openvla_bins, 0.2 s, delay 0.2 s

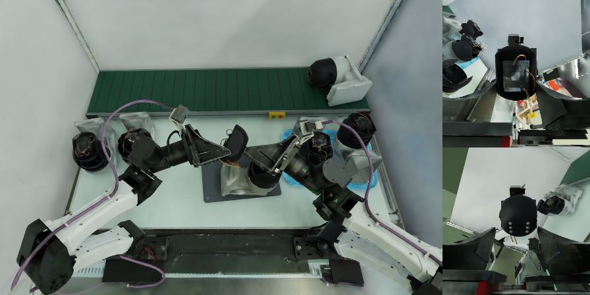R 72 8 695, -80 -59 9, 5 7 100, 85. L 10 9 705, 94 -33 -4, -7 -7 -100, 73. Camera 951, -2 -51 -86

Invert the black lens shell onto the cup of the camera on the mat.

128 128 128 128 128 128 254 128 128 128 128 128 128 95
